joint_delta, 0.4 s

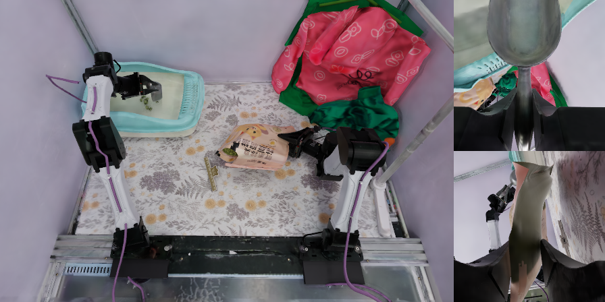R joints -5 126 37 78 -56 96, 388 -174 86, 61 79 -10, -26 8 -96, 36. L joints 14 132 126 -56 37 -81, 547 307 198, 51 -48 -71, 83 6 55, 18. Camera -177 7 959, 51 2 -86, 1 -100 -2

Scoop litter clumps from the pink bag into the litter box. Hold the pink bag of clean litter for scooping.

R500500500502500500464 L502504493487503492482
